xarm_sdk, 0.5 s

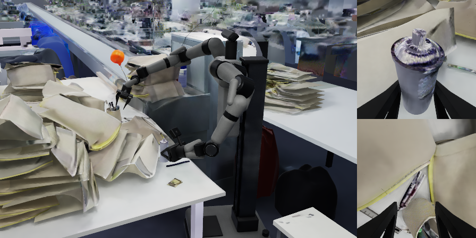R 585 -297 139, 38 9 -92, 92 -7 38, 45. L 349 311 105, 66 -68 -32, -72 -70 -1, 38. Camera 443 1799 812, -10 -93 -34, -99 10 0
right.set_servo_cartesian([584.9, -297.1, 139.4, 157.6, -6.2, 88.4])
right.set_gripper_position(426)
left.set_servo_cartesian([349.3, 310.7, 105.4, -178.2, -71.5, -47.6])
left.set_gripper_position(357)

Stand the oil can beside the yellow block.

right.set_servo_cartesian([599.2, -310.3, 127.2, 157.4, -2.2, 90.1])
left.set_servo_cartesian([352.4, 336.7, 87.9, -179.8, -72.1, -42.4])
left.set_gripper_position(290)
